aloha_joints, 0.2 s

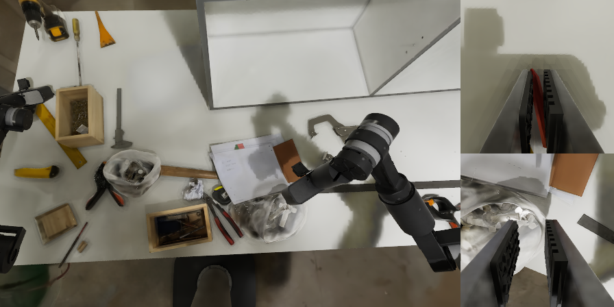R joints -41 67 50 -101 52 121 19, 464 -260 193, 0 0 -100, 51 -86 1, 17. L joints -135 -81 109 -29 -4 34 -25, 836 604 17, 63 15 -76, 24 -97 0, 7. Camera 381 -52 870, 25 -3 -97, -1 -100 3
[-2.353, -1.410, 1.894, -0.500, -0.065, 0.589, -0.438, 0.09, -0.721, 1.173, 0.875, -1.757, 0.912, 2.119, 0.330, 0.22]

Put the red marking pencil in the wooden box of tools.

[-2.352, -1.410, 1.894, -0.502, -0.065, 0.591, -0.438, 0.00, -0.721, 1.173, 0.875, -1.757, 0.912, 2.119, 0.330, 0.20]
